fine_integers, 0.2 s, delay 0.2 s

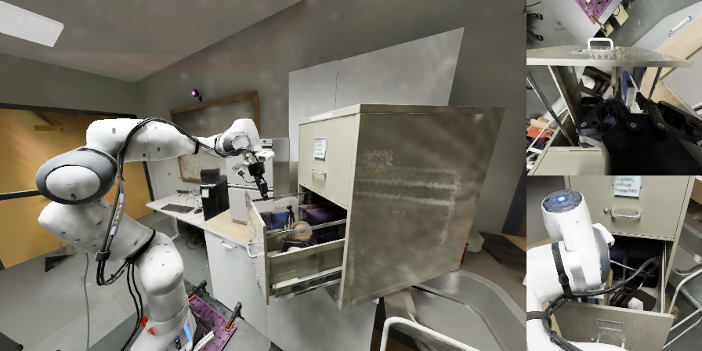R 399 -166 423, 18 -15 -97, 67 74 1, 37. Camera -182 -539 686, 82 53 -23, 53 -84 -4
39922,-16583,42335,10518,27246,-1077,3720

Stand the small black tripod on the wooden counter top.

45026,-21075,41859,10383,27350,-1134,3805
